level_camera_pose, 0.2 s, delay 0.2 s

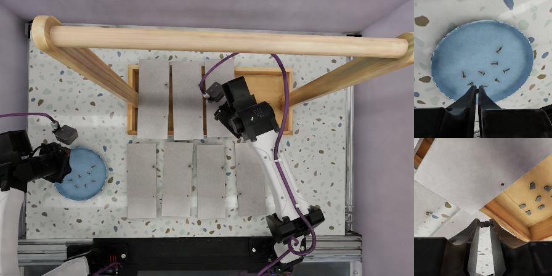R 137 791 43, -9 99 9, 70 0 72, 13. L -384 818 -87, 18 98 12, 92 -13 -37, 5. Camera 900, 5 100 1, 100 -5 0
R534698261491599509570500572013 L404705228518598512592487463005

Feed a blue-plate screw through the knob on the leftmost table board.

R515693252483598507529498596007 L414699218544587522578475443000
